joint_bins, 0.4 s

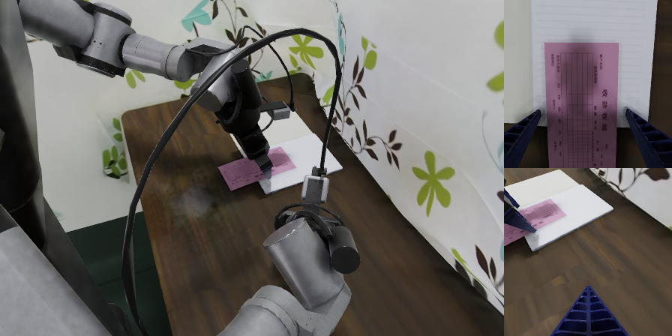R joints -32 -48 42 -84 -91 29 -139, 464 -112 64, 47 67 -57, 82 -57 0, 0. L joints -47 28 -45 -83 30 79 37, 453 109 27, 35 0 -94, 2 -100 1, 100. Camera 163 -495 702, 28 63 -72, 91 -40 0

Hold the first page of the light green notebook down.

128 128 128 128 128 128 128 1 128 127 127 131 128 126 129 246
